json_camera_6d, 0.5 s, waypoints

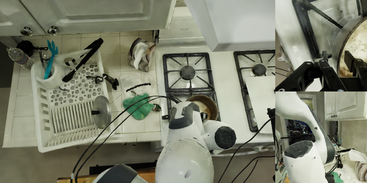R 279 165 907, 5 9 100, 22 -97 7, 36. Camera 975, 0 -28 -96
{"arm": {"position": [0.279, 0.165, 0.907], "rotation": [-0.974, -0.215, 0.067, 0.220, -0.973, 0.072], "gripper": 0.036}}

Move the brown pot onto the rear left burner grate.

{"arm": {"position": [0.282, 0.166, 0.906], "rotation": [-0.973, -0.223, 0.064, 0.227, -0.972, 0.066], "gripper": 0.000}}
